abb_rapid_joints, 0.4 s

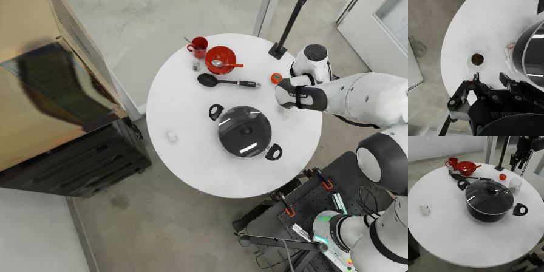R joints 1 27 -19 -123 7 150 -14, 541 -199 182, 0 -8 -100, 14 99 -8, 56. Camera 355 367 1170, 23 -15 -96, -56 -83 0
MoveAbsJ [0.6,26.6,-19.4,-123.0,7.1,149.6,-14.3], vmax, fine, tool0;
g_MoveTo 55.5;

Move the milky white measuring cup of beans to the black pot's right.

MoveAbsJ [1.6,26.0,-20.2,-124.1,6.0,149.4,-12.2], vmax, fine, tool0;
g_MoveTo 83.8;
